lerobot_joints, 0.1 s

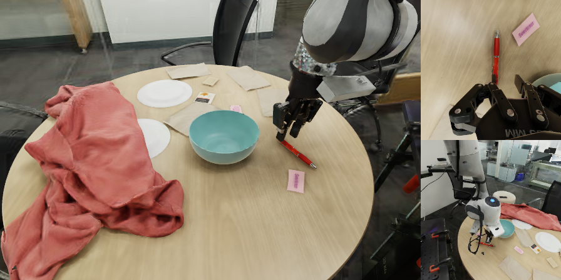R joints -9 28 7 -141 41 174 -7, 466 -32 48, 9 14 -99, 60 78 17, 44. Camera 449 483 447, 31 -69 -65, -92 -39 -1
{"j1.pos": -8.8, "j2.pos": 28.3, "j3.pos": 7.0, "j4.pos": -141.0, "j5.pos": 41.3, "j6.pos": 173.9, "j7.pos": -7.2, "grip.pos": 50}

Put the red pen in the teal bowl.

{"j1.pos": 4.0, "j2.pos": 26.9, "j3.pos": -2.5, "j4.pos": -144.7, "j5.pos": 36.7, "j6.pos": 174.1, "j7.pos": 1.9, "grip.pos": 49}
